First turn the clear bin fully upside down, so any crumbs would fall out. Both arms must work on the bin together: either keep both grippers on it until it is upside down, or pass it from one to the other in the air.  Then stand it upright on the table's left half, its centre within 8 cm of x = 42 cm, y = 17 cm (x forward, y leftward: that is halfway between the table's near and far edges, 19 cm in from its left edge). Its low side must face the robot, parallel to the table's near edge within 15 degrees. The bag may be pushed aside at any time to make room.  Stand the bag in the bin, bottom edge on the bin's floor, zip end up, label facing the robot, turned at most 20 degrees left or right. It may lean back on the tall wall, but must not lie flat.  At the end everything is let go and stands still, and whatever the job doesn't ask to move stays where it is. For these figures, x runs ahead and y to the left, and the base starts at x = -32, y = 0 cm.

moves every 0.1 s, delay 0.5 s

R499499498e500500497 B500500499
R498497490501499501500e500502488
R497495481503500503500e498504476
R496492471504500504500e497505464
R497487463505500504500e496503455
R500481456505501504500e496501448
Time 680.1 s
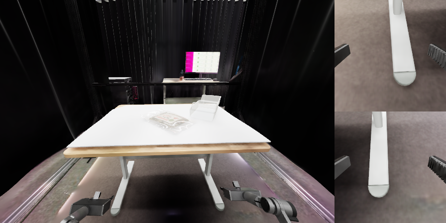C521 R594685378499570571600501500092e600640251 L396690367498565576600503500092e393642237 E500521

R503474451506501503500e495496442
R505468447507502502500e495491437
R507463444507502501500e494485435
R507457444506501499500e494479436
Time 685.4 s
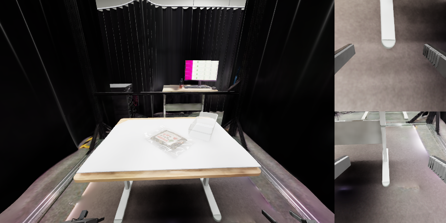C522 R598625312500546589600500499092e592619178 L399698341515580558598482499080e380638225 E500521

R500485500 L499489490497500498495
R500485500 L500489489497501497495
R500484500501500499500 L500489489497501497500
R500484500 L499490490
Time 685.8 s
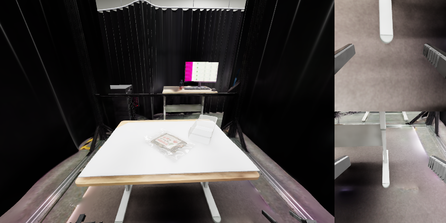C521 R599625320499546589600500500092e593619186 L399700342517581555598479501080e380637229 E500521

R500485499500500500495 L499490490498500498500
R500485499499500500495e494486503 L499489489497500497500
R500485499e494486503 L499488490497500498500
R500484499 L499489490497500498500
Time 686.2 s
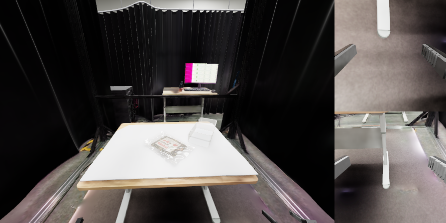C521 R599623312502545589600500498092e589616179 L398699335522583551597475499077e374634225 E500521

R500485499499500500492 L499490489498500498494
R500485498498500500492 L499489489498500498494
R500485498499500500495 L500489489497500498500
R500485499499500500500 L500489490497501498500
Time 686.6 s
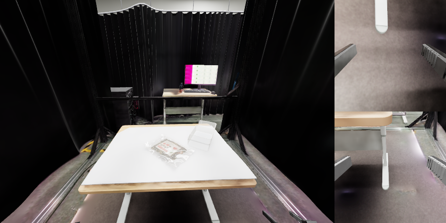C520 R598623315501546589600500500089e589616181 L398700331524584549596472501076e373632223 E500521

R500485499499500500491 L499489490497501498500
R500484498499500500491 L499488489497500498500
R500485498499500500495 L499489490498500498500
R500485498499500500500e495485503 L499489490498500498500
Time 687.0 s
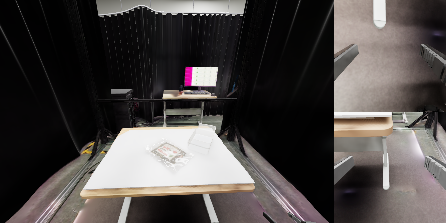C521 R602625313501547588600500499083e591617181 L402705327527585546595469502072e374632222 E500521

R500485498498500500491e495485504 L499489490497500498495
R500484499498500501491 L500489489497500498495
R500484499499500500495 L500488490498500497500
R500485498 L499489490498500497500
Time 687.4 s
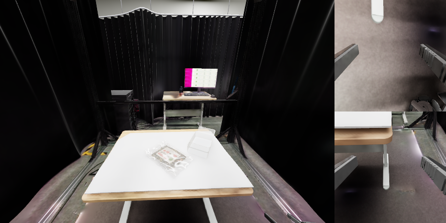C521 R598625312501548588600500499075e587616180 L398707322530586542594466503072e368630220 E500521

R500485498499500500491 L499489490497500498500
R500485498498500500491 L499489489497501498500
R500484498499500500495 L499488489498501498500
R501485499499500500500 L499488490497500498500
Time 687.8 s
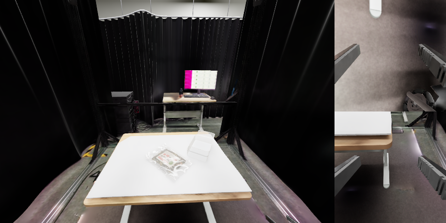C520 R600626311502550587600500497067e586616180 L400709321534586538593463502068e367628223 E500521

R500486498498500500500e497484503 L499489490497500498495
R500485496498500500500 L500489490498500498495
R500485496498500500500 L500489490498500498500
R500485496497500500500 L499489490497500498500
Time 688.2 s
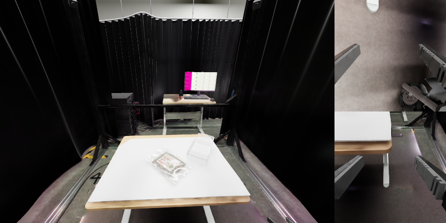C521 R598630312501552586600499499060e586618182 L397715315536586535592460504068e365629219 E500521

R500485495497500500500 L499488490497500498500
R500485495497500500500 L500487490498500498500
R500486495497500500500 L499488489498500498500
R500486495497500500500 L499489490497500498500
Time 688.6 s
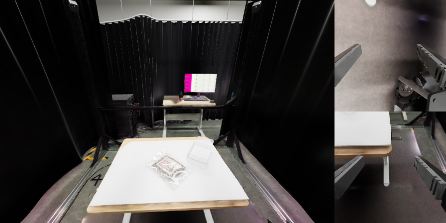C519 R600626312501554584600500499059e587613183 L398713311539587532590457506064e365623219 E500521

R500486495497500500500 L500489490497500497495
R500485494497500500500 L500488490497501497495
R501485494497500500500 L499488490497500498500
R501486495497500500500 L499488491498500498500
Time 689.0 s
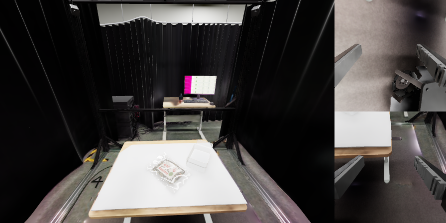C520 R598632312499557582600500501059e587616185 L397720308541586529589455509064e364626220 E500521

R500486495497500500500e495480502 L499488490498500498500
R500485494497500500500e495479502 L499488490497500498500
R500485495497500500500 L500488490497500498500
R500486495497500500500 L500488491498500498500
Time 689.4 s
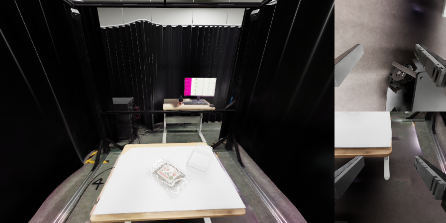C520 R598633306500561580600500501059e586614181 L396723299544586525587452510061e362623217 E500521

R500488496497500500500 L500492494499500498495
R500491497 L500495497499500499495
R500493498499500500500 L500495498
R500494498 L500496498
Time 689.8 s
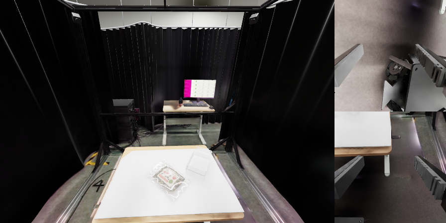C521 R599635303501564577600500499059e584612180 L397725297547586521586450510060e362622221 E500521

R500494498499500500500 L500497498499500499500
R500495498 L500497498
R500495498499500500500 L500497499
R500496498 L500498498
